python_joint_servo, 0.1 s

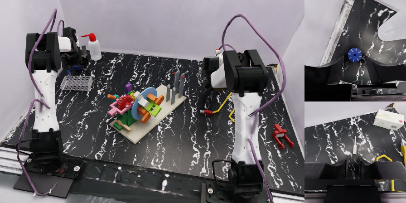R joints 14 128 72 27 29 14, 558 -247 30, 87 -28 -41, -30 -95 2, 33. L joints 15 137 105 -16 -8 -6, 564 471 21, 62 30 -72, 42 -91 -1, 74. Camera -351 -97 716, 71 13 -69, 18 -98 0
right.servo_j([0.247, 2.231, 1.262, 0.471, 0.499, 0.241])
right.gripper.move(0.033)
left.servo_j([0.267, 2.394, 1.829, -0.275, -0.136, -0.112])
left.gripper.move(0.074)

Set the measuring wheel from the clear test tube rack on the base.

left.servo_j([0.272, 2.403, 1.842, -0.257, -0.125, -0.102])
